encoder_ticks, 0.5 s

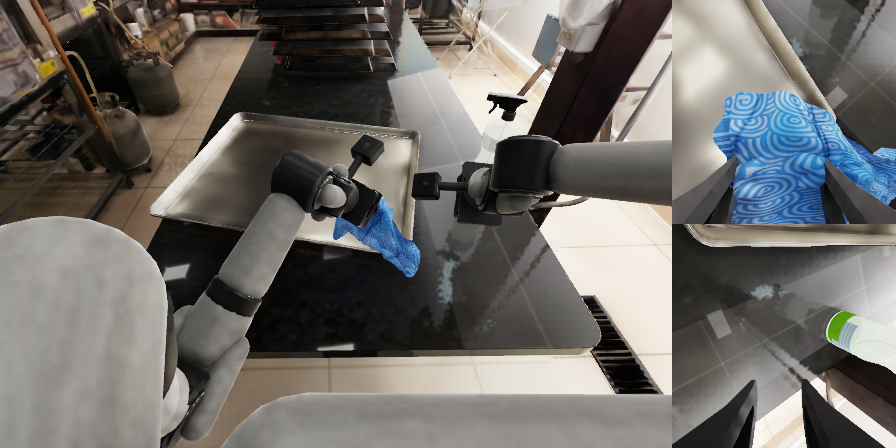R joints -64 52 -77 -116 14 63 -14, 524 -181 193, 55 -11 -83, 82 -16 56, 28. L joints -7 16 -24 -129 5 76 -17, 546 8 178, 55 -46 -70, -64 -77 -1, 50. Torso joints 670. Base. Camera 65 60 609, 70 0 -71, 1 -100 0
1320,2635,1175,731,2208,2759,1889,28,1968,2230,1778,582,2105,2910,1850,50,670,0,0,2048

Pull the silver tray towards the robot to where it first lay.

1388,2520,1189,777,2208,2826,1944,28,2002,2320,1874,519,2193,2914,1857,10,670,0,0,2048
